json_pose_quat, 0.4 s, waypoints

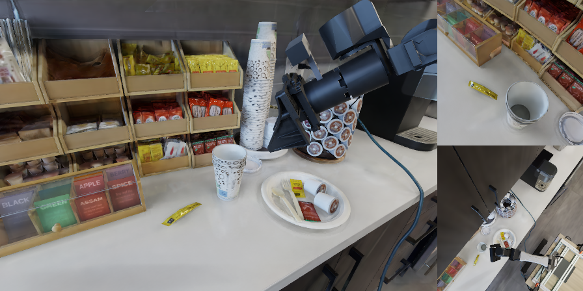R 477 266 220, 62 52 -59, 70 -71 11, 74. Camera 180 544 405, 79 -39 -47, -43 -90 2
{"arm": {"position": [0.477, 0.266, 0.220], "rotation": [0.125, -0.814, -0.360, -0.438], "gripper": 0.074}}

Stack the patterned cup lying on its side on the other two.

{"arm": {"position": [0.450, 0.229, 0.224], "rotation": [0.160, -0.836, -0.316, -0.420]}}
